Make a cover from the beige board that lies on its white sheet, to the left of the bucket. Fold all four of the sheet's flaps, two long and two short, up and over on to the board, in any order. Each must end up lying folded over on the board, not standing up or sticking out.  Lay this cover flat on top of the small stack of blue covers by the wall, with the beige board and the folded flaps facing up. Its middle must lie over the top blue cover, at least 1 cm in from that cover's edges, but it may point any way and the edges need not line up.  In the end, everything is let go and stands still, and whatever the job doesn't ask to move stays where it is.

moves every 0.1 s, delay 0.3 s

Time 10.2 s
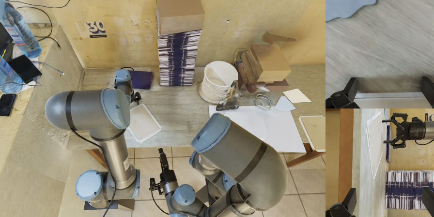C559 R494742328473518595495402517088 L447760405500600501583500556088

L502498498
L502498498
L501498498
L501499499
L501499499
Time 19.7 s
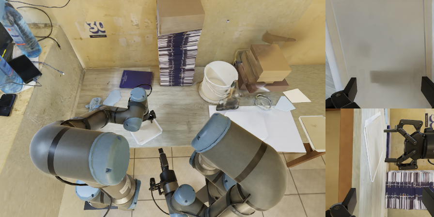C559 R494742328473518595495402517088 L470753370500600499590500544087

L491503512
L492503512499498500500
L492503511499498500500
L495503506
L496503505
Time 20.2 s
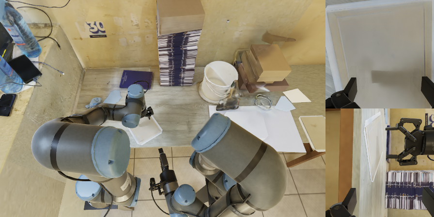C559 R494742328473518595495402517088 L467753376500600501588499547087

L496503506499499501500
L495503507
L495503506499498500500
L495503505
L496503505
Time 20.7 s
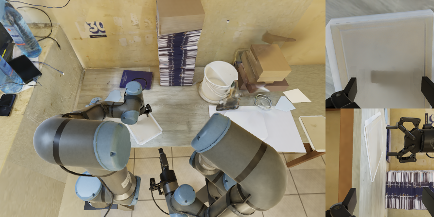C559 R494742328473518595495402517088 L464753380500600500587500549087

L496503504500499500500
L497503504
L497503503
L497503503499499500500
L497503503
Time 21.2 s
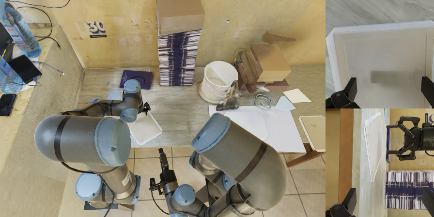C559 R494742328473518595495402517088 L462753382500600501586499550087

L498503502
L498503501
L498503501
L498503501499499500500
L499503501
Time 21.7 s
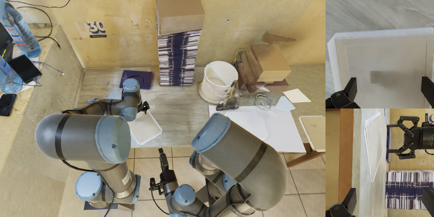C559 R494742328473518595495402517088 L461753384500600501586499551087

L498503501
L498503502
L498503502
L499503501
L499503501499499500500
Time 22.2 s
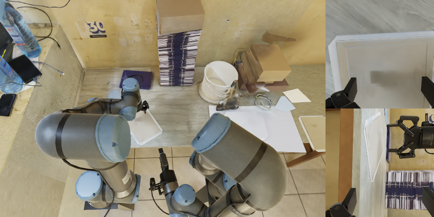C559 R494742328473518595495402517088 L460753385500600501585499552087

L498503501
L498503501
L499503500
L500503500
L500503499
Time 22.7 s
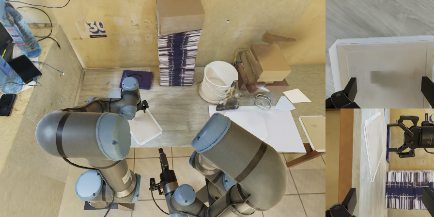C559 R494742328473518595495402517088 L460753386500600501585499553087

L500503499
L500503499
L500502499
hold
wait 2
L497501505
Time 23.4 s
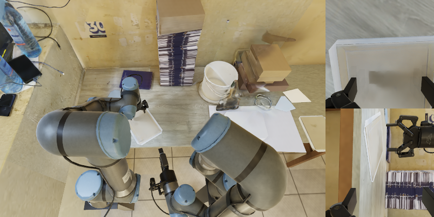C559 R494742328473518595495402517088 L459753386500600500585500553087

L494502510
L494502510
L494502510500499501500
L493502512
L494501511
L494501511
L493502511
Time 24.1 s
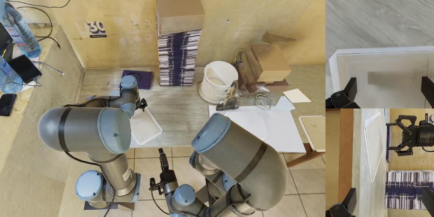C559 R494742328473518595495402517088 L457754390500600500585500553087

L493502510
L494502510
L494501512
L494502511
L494502510
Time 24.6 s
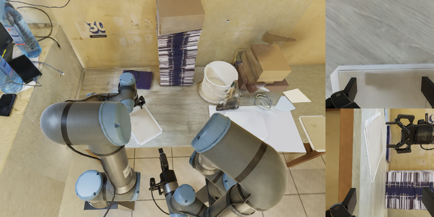C559 R494742328473518595495402517088 L454755395499600500584501554087

L493502511499499500500
L494501511
L495504508
L496507507
L495507506
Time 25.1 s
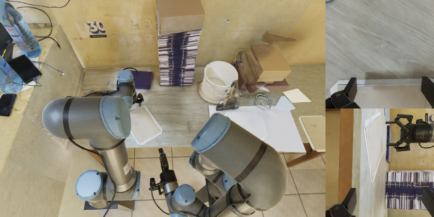C559 R494742328473518595495402517088 L451756400499600499584501554087

L497506505
L498504502
L499504502
L500502500
L501502499
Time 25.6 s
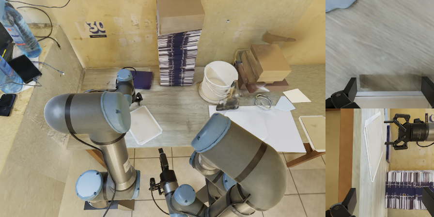C559 R494742328473518595495402517088 L449758402500600499584501555087

L501501498
L502501498
L502501497
L503500497
L505500493
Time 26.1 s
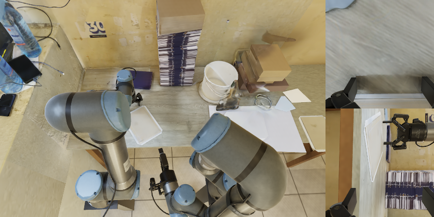C559 R494742328473518595495402517088 L449759402500600499584501555087

L508499491501502500500
L509498490
L509498490501503500500
L509498490
L509498490500502500500
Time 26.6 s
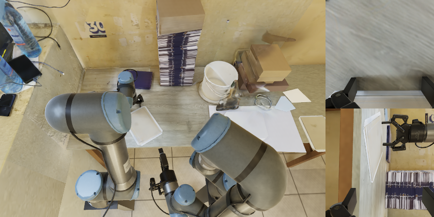C559 R494742328473518595495402517088 L451760400500600499584501554087

L500500500500500500500
L500500500
L494500508
L497501504
L498500503
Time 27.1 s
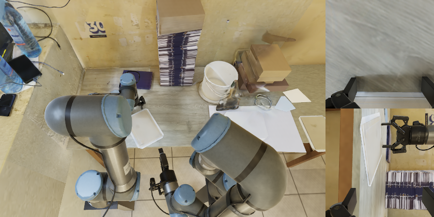C559 R494742328473518595495402517088 L453760397499600499585501552087

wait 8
L500500498500501500500
L500500497500503500500
L501500495
L502499495
L503499494
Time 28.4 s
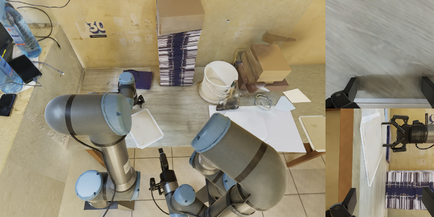C559 R494742328473518595495402517088 L452760399500600499586501552087

L503499494
L503499494
L504499493
L504499493
L500500500
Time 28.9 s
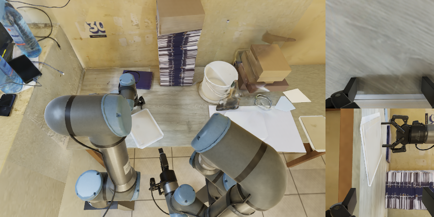C559 R494742328473518595495402517088 L453760397499600499587501550087

L500500500
L497501504
L498501503
L498500503
hold
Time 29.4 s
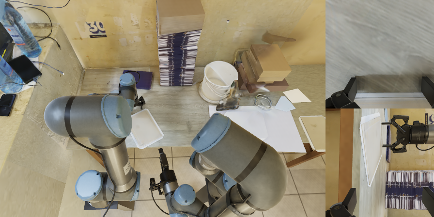C559 R494742328473518595495402517088 L453760397499600499587501550087

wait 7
L500501500
hold
hold
hold
L500501500
hold
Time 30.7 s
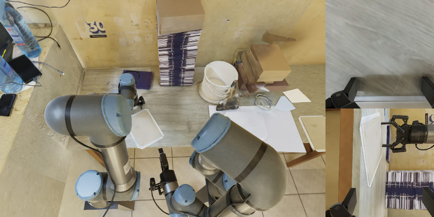C559 R494742328473518595495402517088 L453760398499600499587501550087

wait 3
L500499500
L500498500
L500498499
L501498498
L501498498
L501498497
L502498497
L502498496
L502498498
L501498499
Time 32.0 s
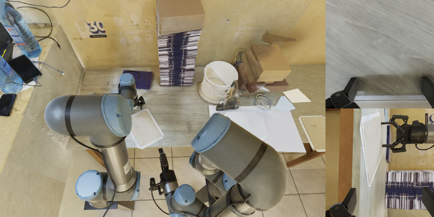C559 R494742328473518595495402517088 L453760397500600499587501550087

L501498500
L501498500
L501498500
L501498500
L501498500
L501498500
L501498500
L501498500
L501498500
L501498500
L501498500
L501497499
L501497499
L501497498
L502497499
L502497498
L502497499
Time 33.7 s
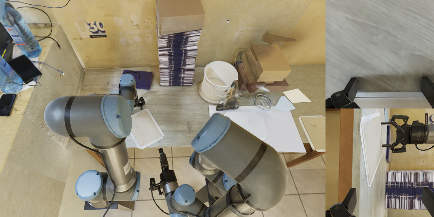C559 R494742328473518595495402517088 L453760396500600499587501550087

L501497499
L502497499
L502497498
L502497498
L502497499
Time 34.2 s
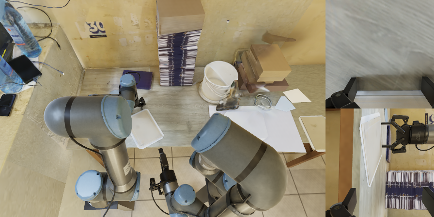C559 R494742328473518595495402517088 L454760395500600499587501550087

L502497499
L502497499
L502497498
L501497499
L501497500
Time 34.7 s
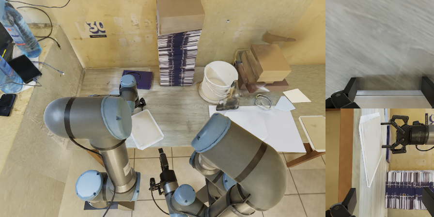C559 R494742328473518595495402517088 L455760394500600499587501550087

L501497501
L501497501
L501497501
L500498501
hold
hold
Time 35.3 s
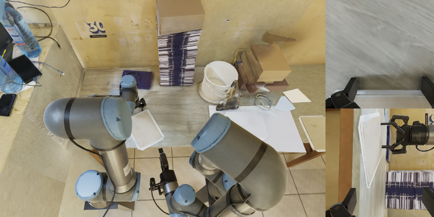C559 R494742328473518595495402517088 L455760394500600499587501550087

hold
L499500502500501500500
L498500503
L497501505
L496503504
L498503502
L500503498
L502502496
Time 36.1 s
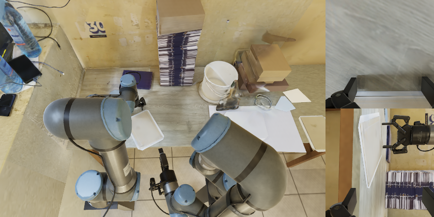C559 R494742328473518595495402517088 L454759395500600500587501549087

L503502494
L504501493
L504500492
L505500492500501500500
L505500492
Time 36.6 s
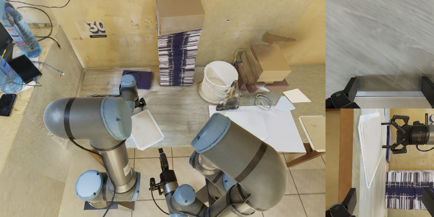C559 R494742328473518595495402517088 L455760394500600499587501549087

L506500491
L505500490
L505500491
L505500492500501500500
L505500492
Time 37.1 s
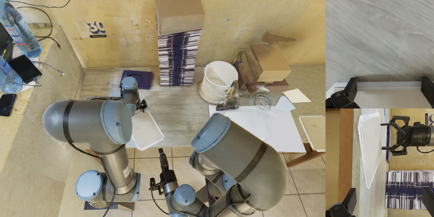C559 R494742328473518595495402517088 L457759390499600499587501548087

L505500491
L505500491
L506500491
L506500491
L505500491500501500500
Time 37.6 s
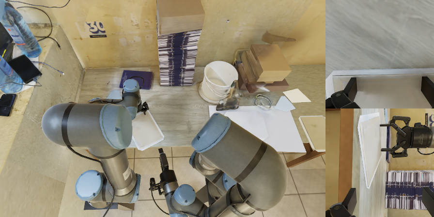C559 R494742328473518595495402517088 L459759387499600499588501548087

L505501491
L505501492
L504500494
L502500496
L501499498
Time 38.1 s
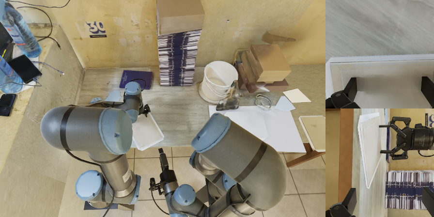C559 R494742328473518595495402517088 L462759383499600499588501547087

L500497499
L500495500
L500494500
L502495496
L504495492
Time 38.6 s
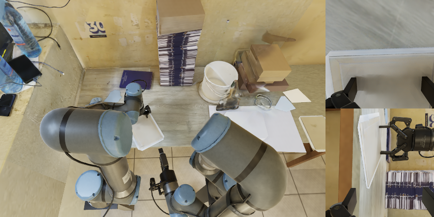C559 R494742328473518595495402517088 L463759381499600499588501547087

L506497488
L505498488
L505499489
L504498491
L504498492
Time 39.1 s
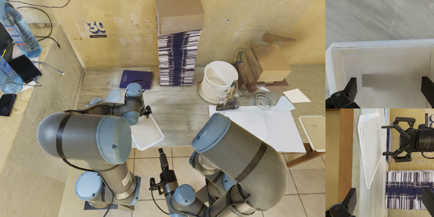C559 R494742328473518595495402517088 L464756379499600499588501547087

L503498492
L503499493
L503499494
L503499494
L502499494
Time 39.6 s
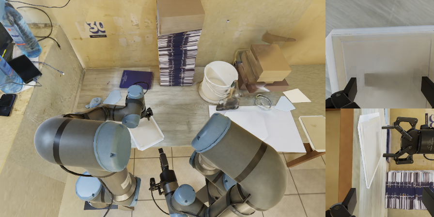C559 R494742328473518595495402517088 L466756375499600499588501547087

L502499495
L502499496
L502499496
L501499496
L501500497
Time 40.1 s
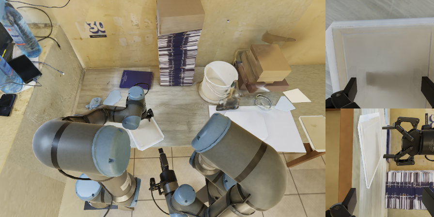C559 R494742328473518595495402517088 L467755373499600499588501547087

L501500497
L501500497
L501499497
L501499497
L501499497
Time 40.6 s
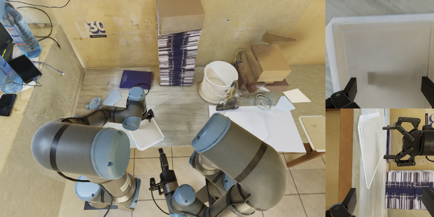C559 R494742328473518595495402517088 L468754372499600499588501547087

L501499497
L501499497
L501499497
L501499497
L501499497
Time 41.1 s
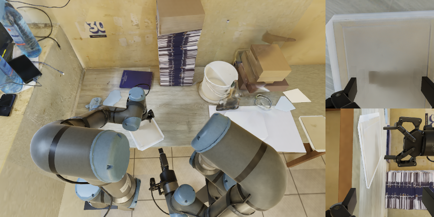C559 R494742328473518595495402517088 L468754371499600499588501547087

L501500497
L501500498
hold
hold
hold
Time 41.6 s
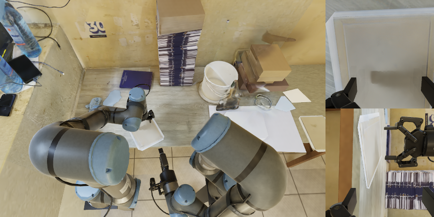C559 R494742328473518595495402517088 L468753370499600499588501547087

hold
R495503500501499500460
R490506500502497501460
R491505500502497501460
R491505501502497501460
R489506501502497500463
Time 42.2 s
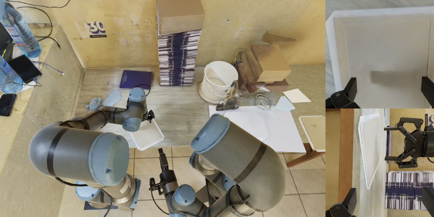C559 R493743328472517594495401516080 L469753369499600499588501547087

R490506501502498500473
R490506500502498500483
R489506501502497501500
R491505501502497501500
R491505501502497501500
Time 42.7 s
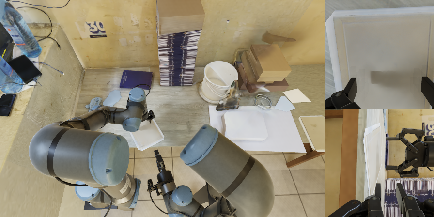C559 R488745328468514594495401513022 L469753369499600499588501547087

R489507500502497501500
R491506500502498501500
R491505500502498501500
R490506501502497501500
R490505501502497500500
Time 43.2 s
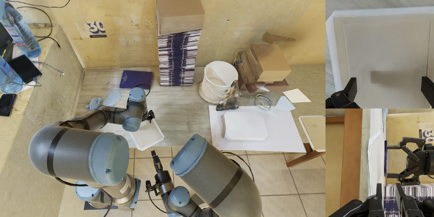C559 R484748328463510592496401510021 L469753369499600499588501547087

R490506501502497500500
R489506500502497501500
R491506501502498501500
R491505500502498501500
R489506501502497500500
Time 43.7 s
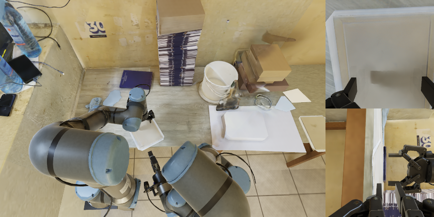C559 R479750328459507591497400506021 L469753369499600499588501547087

R491506501502497500500
R491506501502498501500
R491506501502498501500
R491505501502498501500
R492505501502497500500
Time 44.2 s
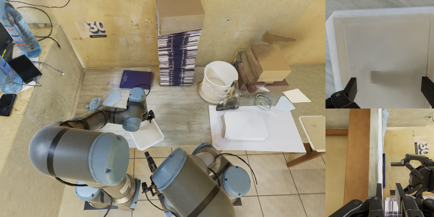C559 R475753328455504589498400503021 L469753369499600499588501547087

R491505500502497501500
R491506501502497501500
R494503500
R496502503
R497500506
